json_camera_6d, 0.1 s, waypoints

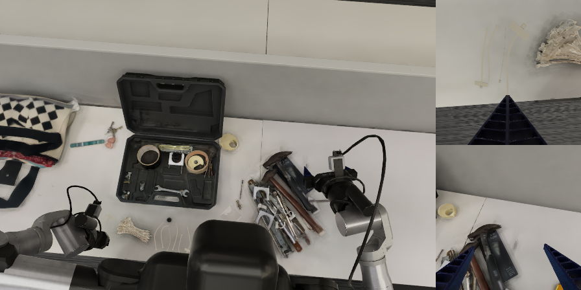R 343 70 1204, -16 -51 85, 98 -15 10, 103. L -416 336 1257, 0 30 96, 99 15 -5, 1. Camera 1355, 1 -35 -94
{"right": {"position": [0.343, 0.070, 1.204], "rotation": [-0.082, -0.849, -0.522, 0.983, -0.154, 0.097], "gripper": 0.103}, "left": {"position": [-0.416, 0.336, 1.257], "rotation": [0.154, -0.944, 0.291, 0.988, 0.146, -0.048], "gripper": 0.001}}

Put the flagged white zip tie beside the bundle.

{"right": {"position": [0.343, 0.070, 1.204], "rotation": [-0.082, -0.849, -0.522, 0.983, -0.154, 0.097], "gripper": 0.103}, "left": {"position": [-0.419, 0.343, 1.272], "rotation": [0.153, -0.944, 0.294, 0.988, 0.145, -0.047], "gripper": 0.000}}
